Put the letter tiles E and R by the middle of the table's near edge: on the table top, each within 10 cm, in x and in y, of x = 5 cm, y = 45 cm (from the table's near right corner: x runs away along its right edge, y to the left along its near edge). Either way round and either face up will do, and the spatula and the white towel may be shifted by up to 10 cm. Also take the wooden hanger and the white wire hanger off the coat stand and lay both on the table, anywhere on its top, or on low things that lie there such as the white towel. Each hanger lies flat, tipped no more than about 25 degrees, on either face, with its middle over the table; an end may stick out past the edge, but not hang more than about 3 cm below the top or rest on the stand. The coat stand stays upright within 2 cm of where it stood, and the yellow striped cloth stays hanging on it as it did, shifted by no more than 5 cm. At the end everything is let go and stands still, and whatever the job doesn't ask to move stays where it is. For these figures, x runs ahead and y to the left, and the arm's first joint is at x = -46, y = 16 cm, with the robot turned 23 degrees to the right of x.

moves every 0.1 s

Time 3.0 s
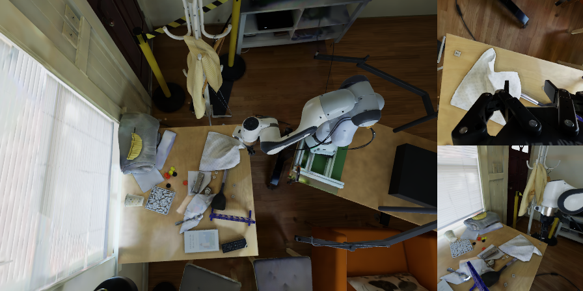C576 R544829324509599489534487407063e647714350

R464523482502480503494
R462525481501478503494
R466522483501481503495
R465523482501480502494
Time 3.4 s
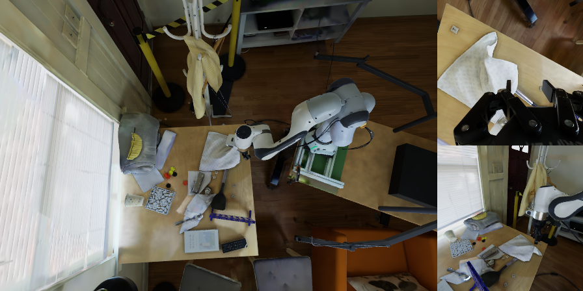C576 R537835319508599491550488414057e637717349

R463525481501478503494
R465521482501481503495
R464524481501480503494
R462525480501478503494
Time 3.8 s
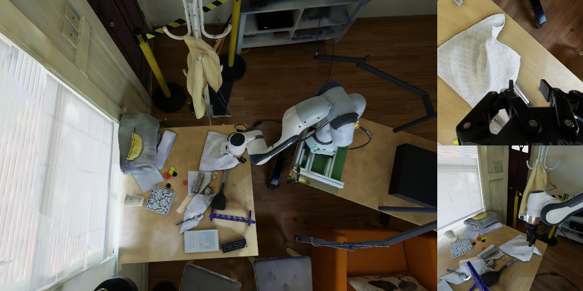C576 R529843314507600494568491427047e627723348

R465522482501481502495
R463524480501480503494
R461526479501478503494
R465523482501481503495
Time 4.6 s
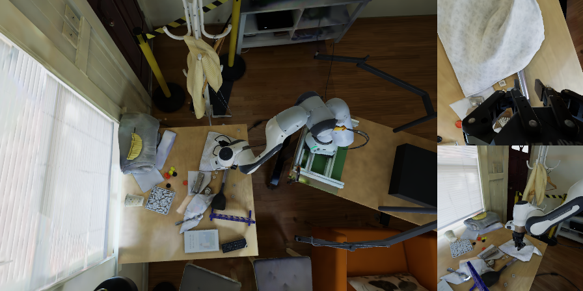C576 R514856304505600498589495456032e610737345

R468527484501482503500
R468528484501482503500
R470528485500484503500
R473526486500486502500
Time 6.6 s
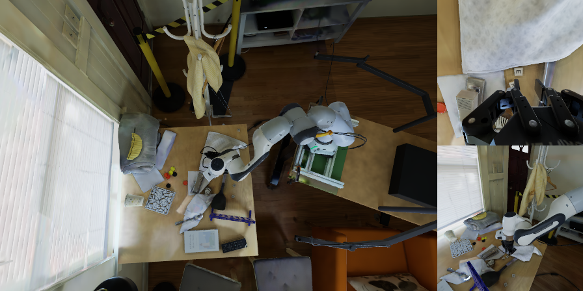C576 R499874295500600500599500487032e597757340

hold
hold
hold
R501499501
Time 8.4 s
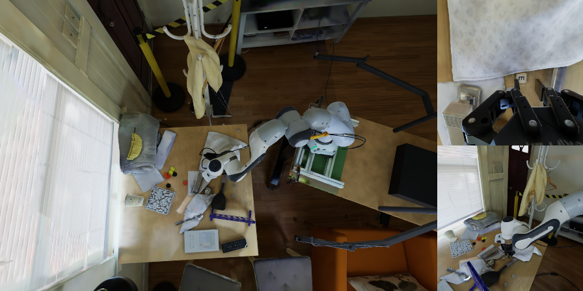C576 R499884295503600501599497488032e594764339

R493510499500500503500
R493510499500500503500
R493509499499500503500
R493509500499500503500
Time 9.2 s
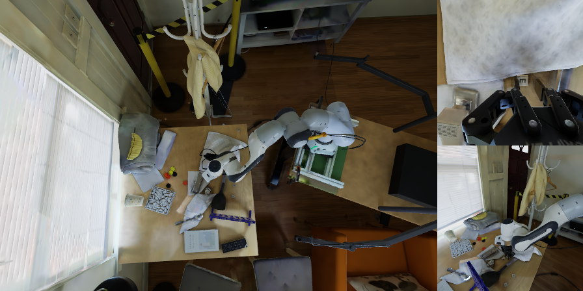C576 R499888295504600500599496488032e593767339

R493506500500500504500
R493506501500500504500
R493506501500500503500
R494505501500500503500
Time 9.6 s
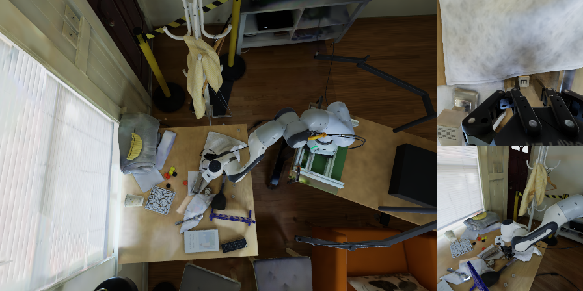C576 R498889295503600500599497488032e593768339

R494504500500500503500
R494504500
R494504500
R494504500500500503468
R496504500500500502468
R497504501500501502471
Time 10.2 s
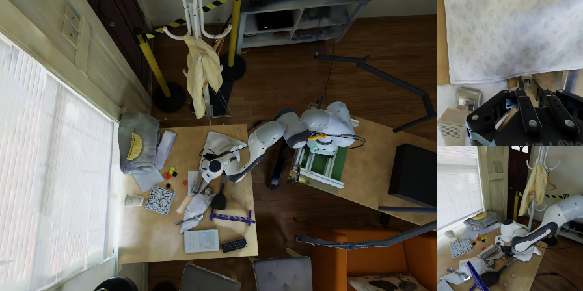C576 R497888295501600500599499488020e593768339

R499504500500501501481
R500504500500501501483
R501504500500501500483
R501504500499501500483
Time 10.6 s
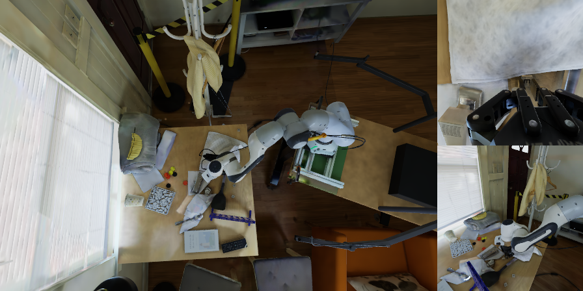C576 R497888295501600501599500489018e593767338

R501504500
R501504500
R501504500
R501504500
R501504500
R501504500
R501504500
R501504500
R501504500
R501504500
R501504500
R501504500
R503480499
R506457497
R514445491499506500490
R525439486500510499490
R541450480500517497490
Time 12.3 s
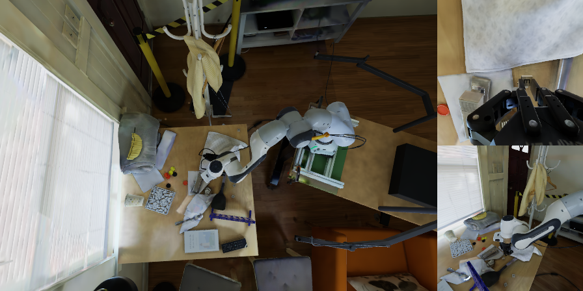C576 R496878292497600500599503484018e596762338

R553464477500522496490
R559478476500525496490
R560486478500527496490
R547489487500521498490
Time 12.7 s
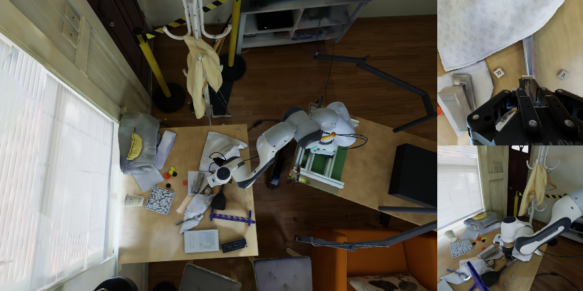C576 R508874283499600501593501463018e601753334

R545489488500522499490
R545488487499524499490
R539488491499520499490
R542487488500521499490
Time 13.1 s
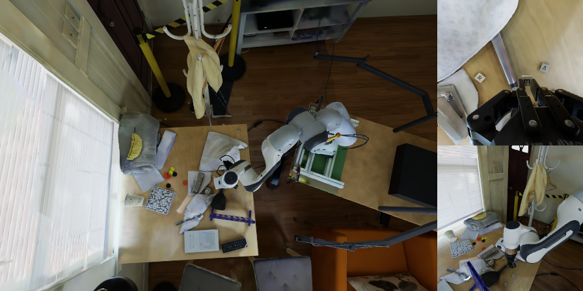C576 R517874277499600500584501446018e604748331

R545487485500524499490
R539487489500520499490
R542487486500521499490
R545488485499523499490
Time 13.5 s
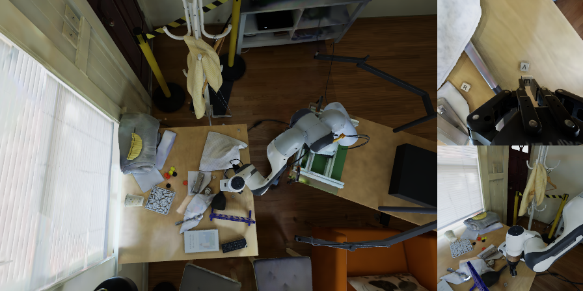C576 R526874271499600501572501431018e608745328

R537488490499519499490
R538491490500519499490
R539494490500520499490
R537504491500517499490
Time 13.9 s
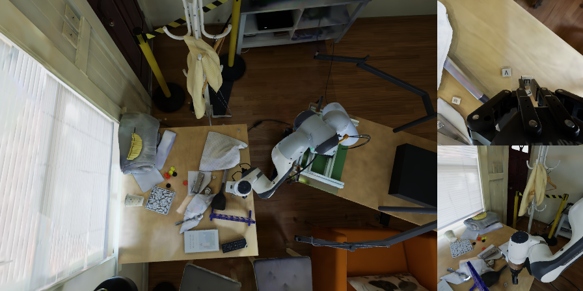C576 R534875266499600501559501419018e611742325

R534512492499512499490
R527512496499508499490
R518513501499506498490
R512513503500505498490
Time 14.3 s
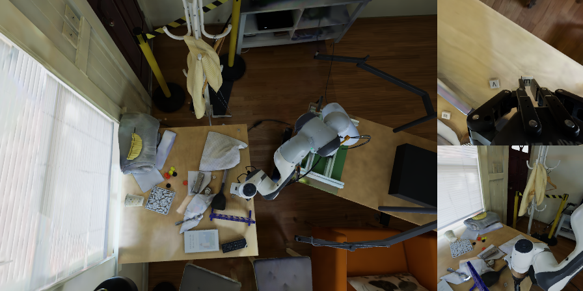C576 R540880263499600500554501416018e612743322

R508509503500504499490
R507508502500504499490
R507507500499503499490
R507503500
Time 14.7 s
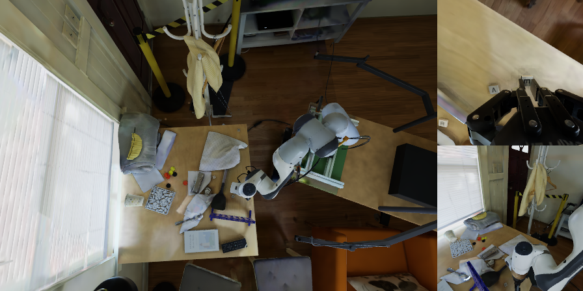C576 R540884264499600500553501415018e611744322

R506503500
R506504500
R506504500
R505504500
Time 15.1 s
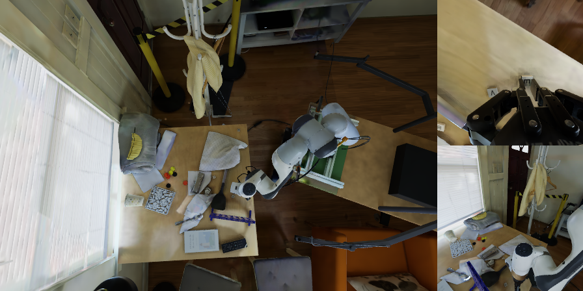C576 R541887264500600500553500415018e611746321

R505502500
R504501500
R504500499
R504499499
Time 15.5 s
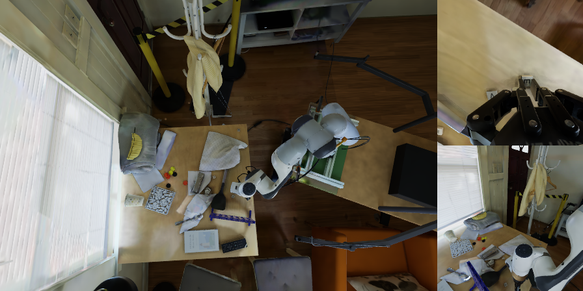C576 R541888264500600500553500415018e610746321

R504498499
R504497499
R504497499500502499514
R504497499500502499514
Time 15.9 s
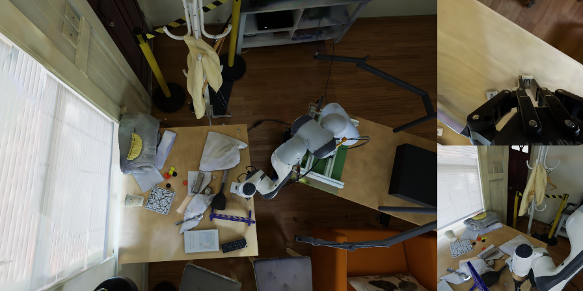C576 R541888264500600500553500415021e610746321

R503497499500502499514
R503497500500502499506
R503497500
R503497501
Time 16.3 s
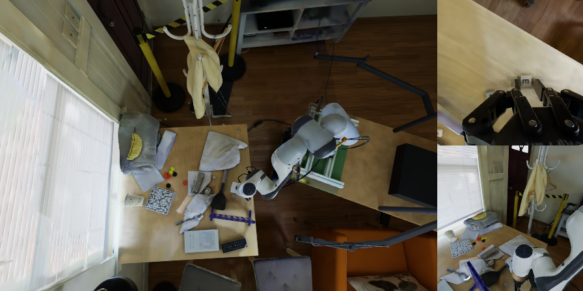C576 R541888264500600500552500414032e610746321

R502497501
R502497501
R502497501
R502497501
R502497502
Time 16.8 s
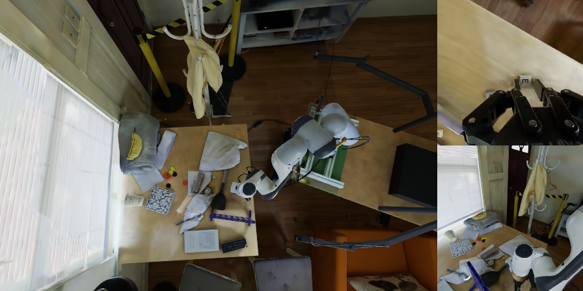C576 R541888264500600499551499414032e610746321

R502498501
R502499501
R502500501
hold
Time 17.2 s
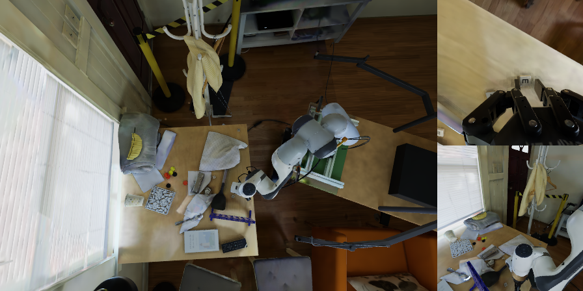C576 R542887264501600500551500414032e611745321

hold
R493479504
R485458508
R471448515500501500500
R460447520500503500500
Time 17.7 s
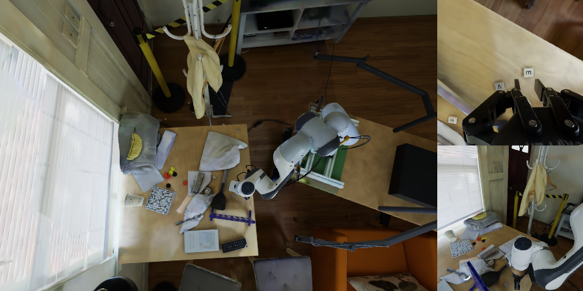C576 R538877266500600501550501413032e612742323

R455464522499505500500
R453483522499506500500
R453498521499506500500
R451506520499506500500
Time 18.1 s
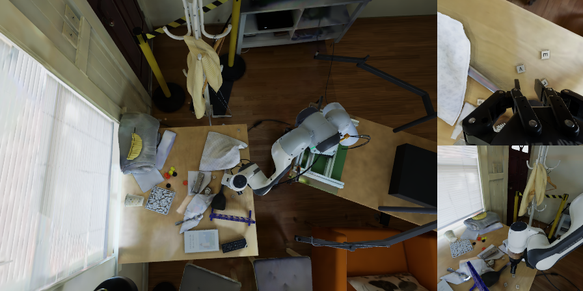C576 R526868274500600501543501410032e612740328

R448510519499506499500
R446511519499507499500
R457511512499505500500
R456514512499504500500
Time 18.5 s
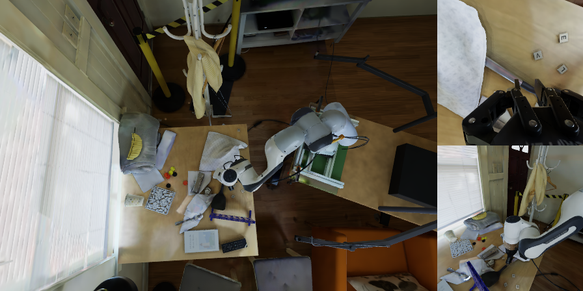C576 R515868280501600500536500407032e607746329

R455516513500505500500
R453516515500505500500
R461515512500504500500
R465519510499503500500
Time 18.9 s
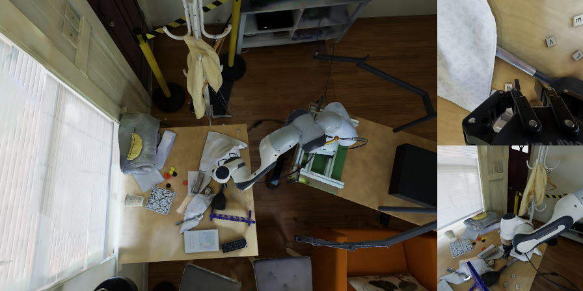C576 R507869284501600501531500405032e603751329

R469521508499502500500
R470522508500502501500
R472522508
R475520507500501501500
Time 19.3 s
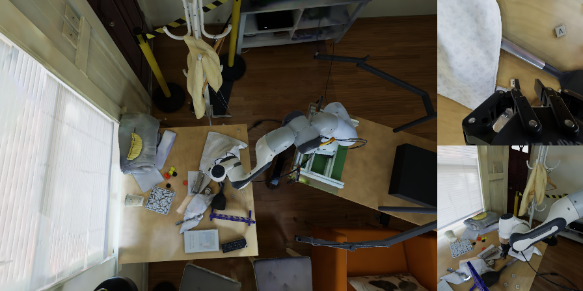C576 R501873286501600500528500404032e600756329

R478518506
R480516506500501500500
R481515506
R481515507
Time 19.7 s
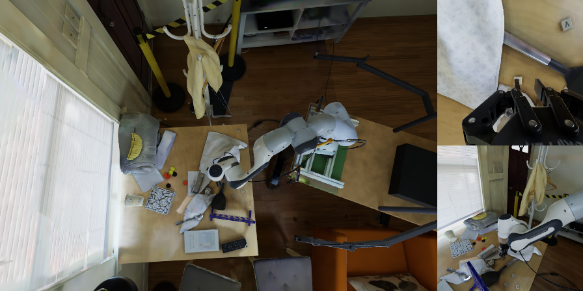C576 R498875287501600501527500404032e598761329

R481515507499501501500
R483514506
R486512505
R488511504
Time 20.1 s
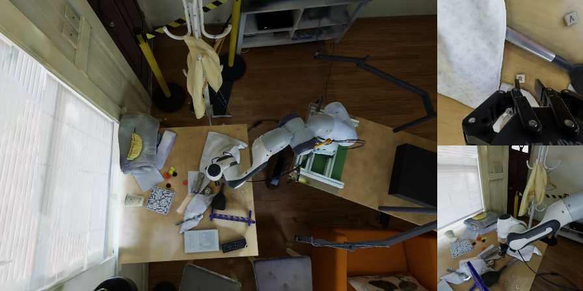C576 R496876288501600500525500403032e597763329

R489510504
R490509504
R490509504
R491509504
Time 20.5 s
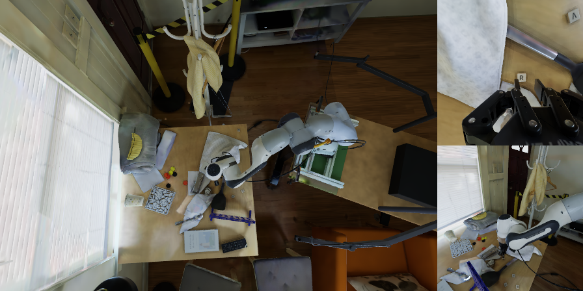C576 R495877288501600500525500403032e597764329

R493507503
R496504501
hold
R500498499
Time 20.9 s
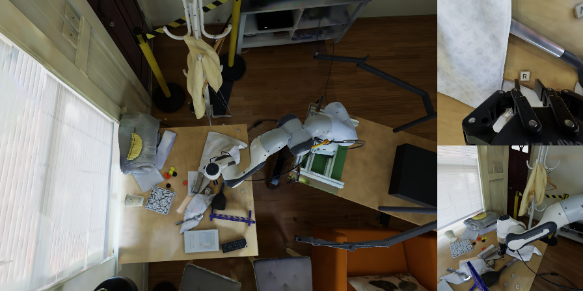C576 R493879289500600500526500403032e596767330

R501497499
R502498499
R503499499
R503499500
R503499500
R503499500
R502499500
R502499501
R502499501
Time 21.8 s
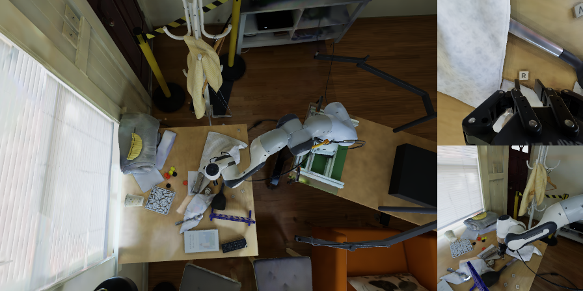C576 R493879289500600500526500403032e596767329

R502499501
R502499501
R502499501
R502499501
R502499501
R501499501
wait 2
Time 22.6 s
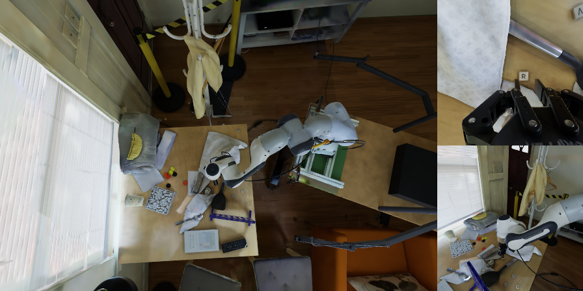C576 R493879289500600500526500403032e596766329

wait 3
R500504500
R501509500
R501512499
R500514498
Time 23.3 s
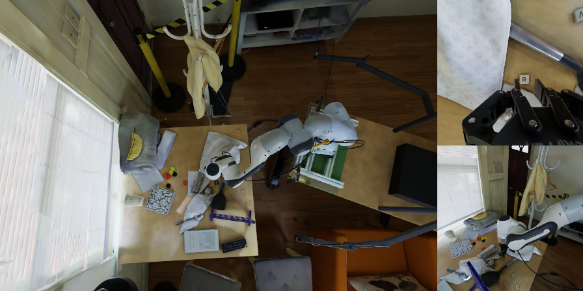C576 R495880289502600500526500404032e596766329

R499514498
R497515497
R495515496
R493515496
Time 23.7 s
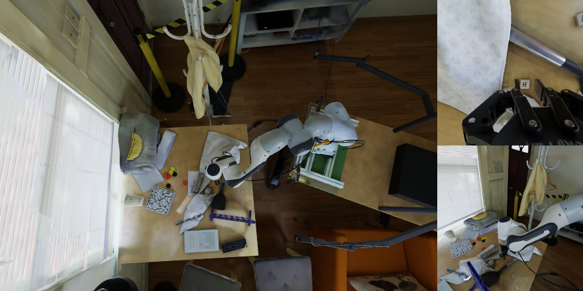C576 R496882290503600500526500404032e596766329

R492515496
R492515496
R491514496
R491513496
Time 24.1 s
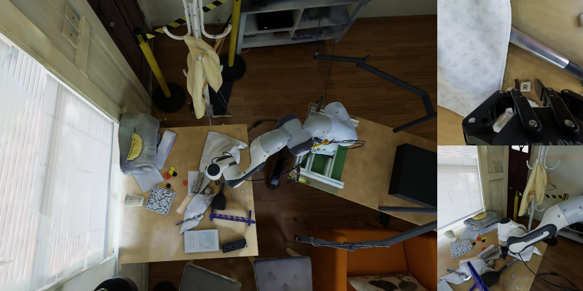C576 R497884290503600500526500404032e596767329

R491513495
R491512495
R490512495
R490512495
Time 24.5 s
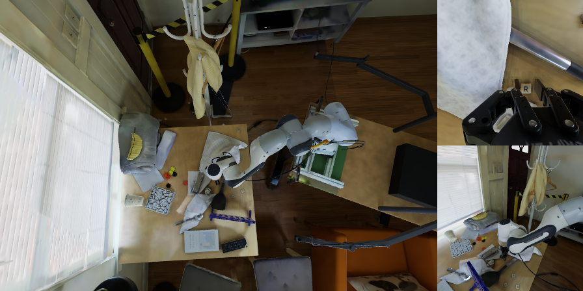C576 R497886290503600500526500404032e595768329

R490512495
R490511495
R490511495
R489510495
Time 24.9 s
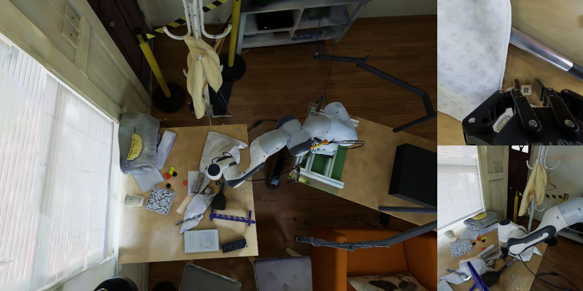C576 R497887290503600500526500404032e595768329

R489510495
R489510495
R489510495
R489509495
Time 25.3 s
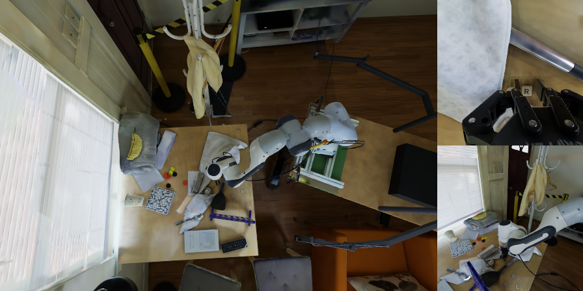C576 R497888290503600500526500404032e595769329

R489508495
R489508495
R490507495500500502469
R492505496500500501469
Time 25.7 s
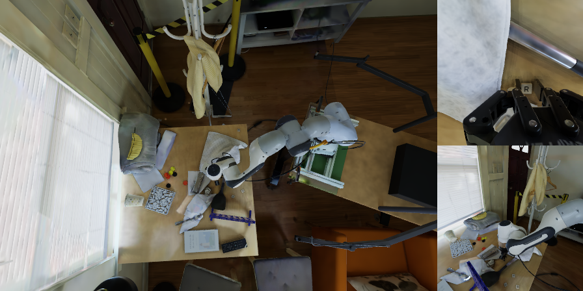C576 R496889289501600500526499404029e595770329

R495504497500500501472
R499505499500500500482
R501505500501501499483
R502505501501501499483
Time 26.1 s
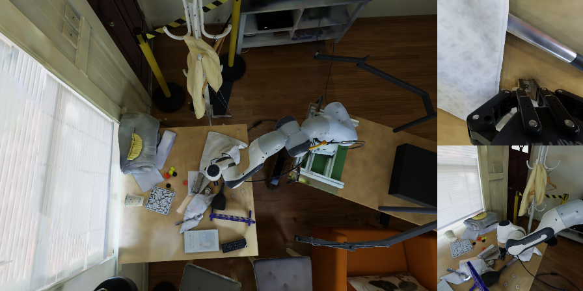C576 R493888288500600499526499403018e595772329

R503505501501500499483
R504505502
R504505502
R504505502
R504505502
R504505502
R504505502
R504505502
R504505502
R504505502
R504505502
R504505502
R504505502
R505483501
R506460500
R516447497501503499490
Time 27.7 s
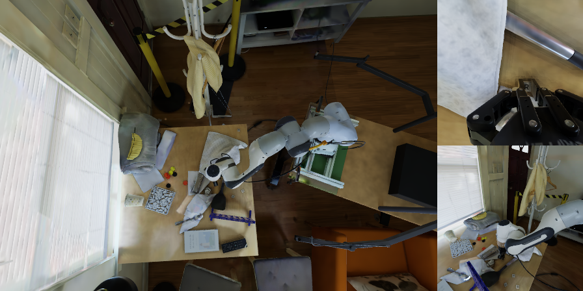C576 R492886287498600499526500403018e595770328

R527438496501505498490
R544449495501509497490
R559464496501512496490
R563477499501512496490
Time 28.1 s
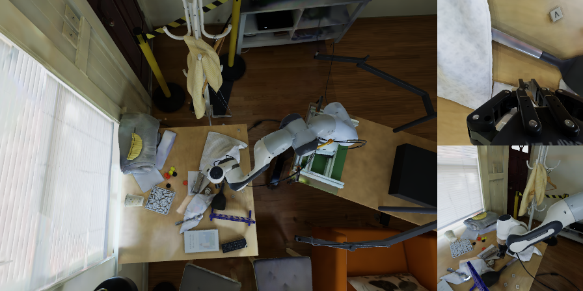C576 R498874283499600499517499401018e599760327

R565485500501513497490
R565488501501514498490
R566489501501515499490
R567488500500515499490
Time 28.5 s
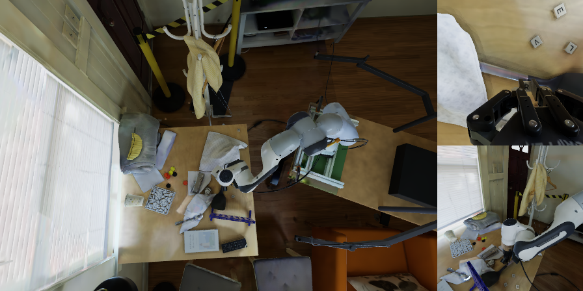C576 R512874280500600500503500400018e605750326

R568487499500515499490
R567486500500515499490
R566489500500515500490
R566493500500514500490
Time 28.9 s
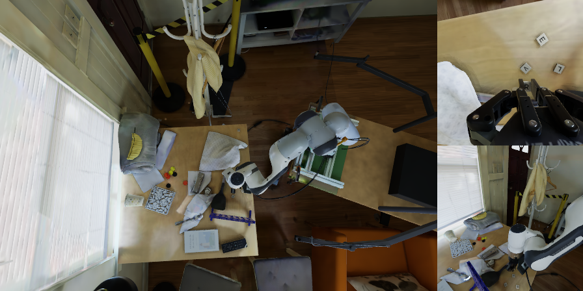C576 R527875276500600500487500401018e612743324

R555493503500511500490
R545503505500507499490
R536509507500504499490
R528509508
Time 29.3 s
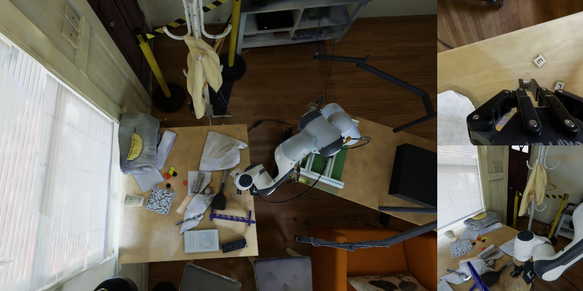C576 R537878275500600500480500402018e615739323

R521510507
R515511506
R512507504
R511507504
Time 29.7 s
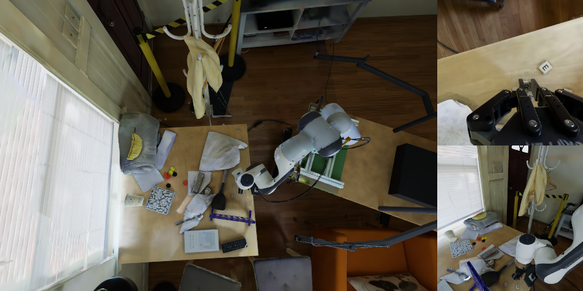C576 R539882276500600500479500402018e615740322

R511507503
R510504502
R510504502
R509503502
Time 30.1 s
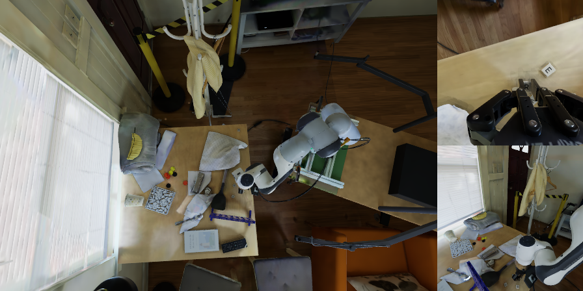C576 R539885276500600500479500402018e614742322

R509503502
R509503502
R508502501
R508501501
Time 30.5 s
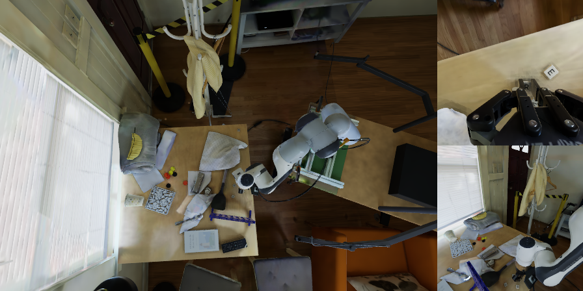C576 R539888276500600500479500402018e613743321

R508499501
R507498501
R507497501
R507497501
